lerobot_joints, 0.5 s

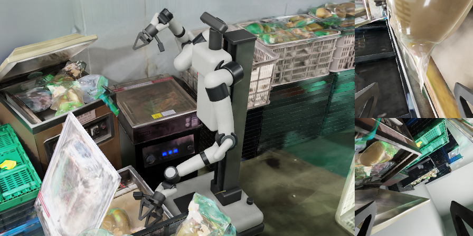R joints 46 67 126 -142 27 -41 -85, 320 -257 1144, 79 2 -61, 30 86 41, 89. L joints 6 25 -16 -85 -50 39 10, 543 351 653, 79 50 -36, -31 -19 -93, 89. Torso joints 560. Base. Camera 893 1385 1916, -36 -74 -56, -90 44 0
{"right_j1.pos": 46.0, "right_j2.pos": 67.4, "right_j3.pos": 126.4, "right_j4.pos": -141.9, "right_j5.pos": 26.5, "right_j6.pos": -41.3, "right_j7.pos": -85.0, "right_grip.pos": 99, "left_j1.pos": 6.0, "left_j2.pos": 25.1, "left_j3.pos": -16.0, "left_j4.pos": -84.8, "left_j5.pos": -50.4, "left_j6.pos": 39.5, "left_j7.pos": 9.6, "left_grip.pos": 99, "t1.pos": 560.0, "forward.pos": 0.0, "left.pos": 0.0, "turn_left.pos": 0.0}

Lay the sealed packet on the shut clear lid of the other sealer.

{"right_j1.pos": 46.0, "right_j2.pos": 67.4, "right_j3.pos": 126.4, "right_j4.pos": -141.9, "right_j5.pos": 26.5, "right_j6.pos": -41.3, "right_j7.pos": -85.0, "right_grip.pos": 99, "left_j1.pos": 1.9, "left_j2.pos": 17.9, "left_j3.pos": -9.0, "left_j4.pos": -73.4, "left_j5.pos": -56.5, "left_j6.pos": 31.4, "left_j7.pos": 8.9, "left_grip.pos": 99, "t1.pos": 560.0, "forward.pos": 0.0, "left.pos": 0.0, "turn_left.pos": 0.0}
